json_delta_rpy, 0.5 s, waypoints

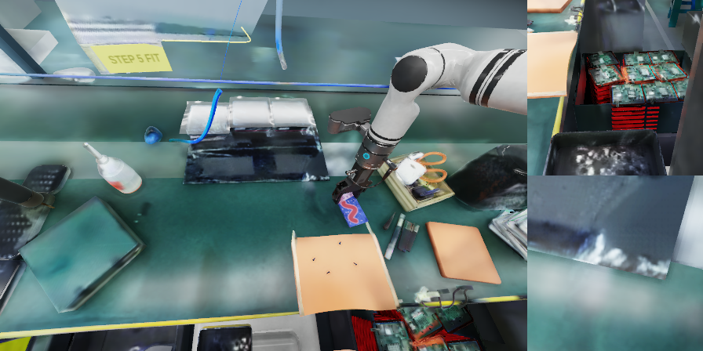R 332 -237 53, -19 -4 -98, 24 -97 0, 53. L -41 103 35, -1 -77 -64, -100 1 0, 2. Camera 135 34 529, 49 -8 -87, -5 -100 7

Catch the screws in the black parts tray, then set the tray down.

{"right": {"rotation": {"roll": 0.1, "pitch": -0.1, "yaw": 0.0}, "grip": 0.19}, "left": {"position": {"x": -9.2, "y": -4.6, "z": -22.6}, "rotation": {"roll": 0.1, "pitch": 0.3, "yaw": 0.8}, "grip": 0.00}}
